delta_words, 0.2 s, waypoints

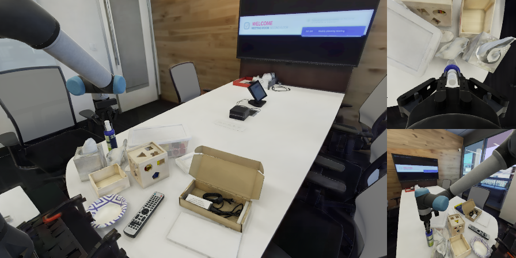R -455 454 927, 0 100 -1, -75 -1 -66, 25. Camera 650, -1 46 89, 100 2 0

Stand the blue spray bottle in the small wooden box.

R right 1 up 65 away 2 tipaway 1 close 6
